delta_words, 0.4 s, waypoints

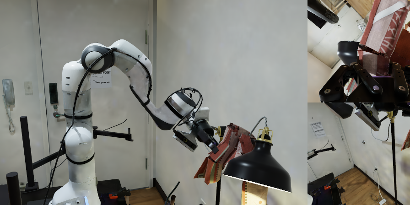R 245 479 1028, 31 29 -90, 63 65 43, 56. Camera 850, 0 26 96, 100 0 0

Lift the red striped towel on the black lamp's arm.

R left 5 down 7 near 8 tipaway 1 ccw 1 close 41
